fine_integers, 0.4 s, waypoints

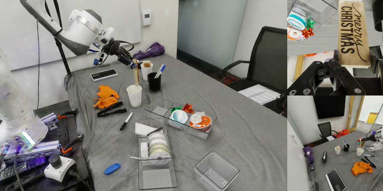R 543 28 259, 66 -27 -70, 37 93 -1, 52. Camera 248 -727 615, 33 76 -56, 89 -44 -7
54321,2813,25870,4439,23149,-1969,5227

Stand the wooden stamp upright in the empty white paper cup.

51907,3940,25521,4326,22779,-2034,1227
